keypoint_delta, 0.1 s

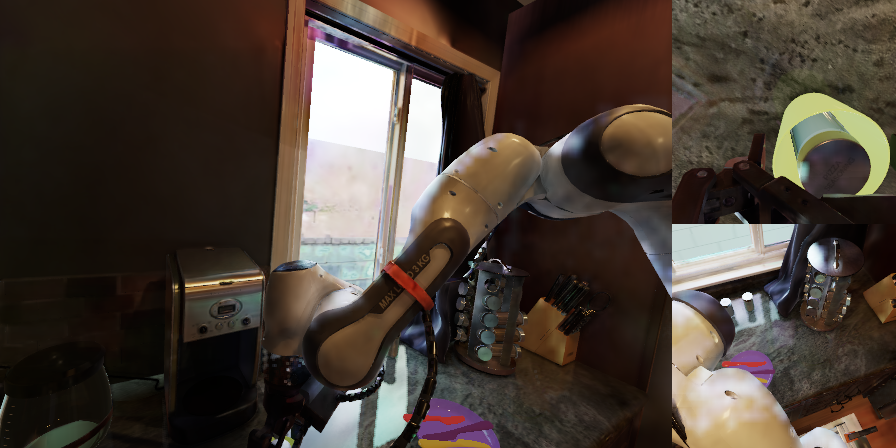R -56 456 412, 1 100 -2, -43 -2 -90, 88. Camera 528, 1 10 100, 100 -8 0

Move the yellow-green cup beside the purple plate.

R497503501501498503500502503
